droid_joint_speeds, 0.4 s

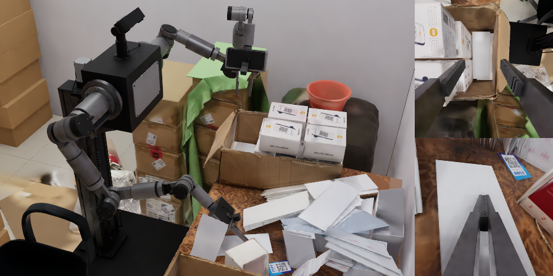R joints 117 -95 -99 -79 -14 57 -3, 576 -243 19, 77 -7 -63, 14 -95 28, 0. L joints -159 -87 118 -102 -72 135 9, 408 226 353, 3 -27 -96, -100 -9 -1, 48. Camera 872 -1473 1331, -28 78 -56, 94 34 0

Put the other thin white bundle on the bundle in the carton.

[0.27, -0.10, 0.06, 0.11, -0.05, 0.41, -0.10, 1.00, 0.00, 0.00, 0.00, 0.00, 0.00, 0.00, 0.00, 0.48]
